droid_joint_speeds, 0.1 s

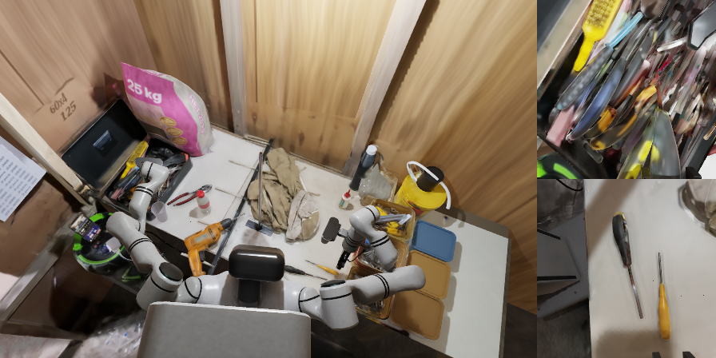R joints 24 72 -94 -106 -101 -115 148, 209 -317 134, -16 5 -99, 91 -37 -17, 27. L joints -45 -75 103 53 136 87 -197, 428 488 118, 14 34 -93, 21 -93 -31, 42. Camera -180 -49 1373, 51 3 -86, 8 -100 2

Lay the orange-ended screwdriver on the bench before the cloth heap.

[0.00, 0.00, 0.00, 0.00, 0.00, 0.00, 0.00, 0.57, 0.01, -0.03, 0.01, -0.05, 0.02, -0.06, 0.01, 0.34]
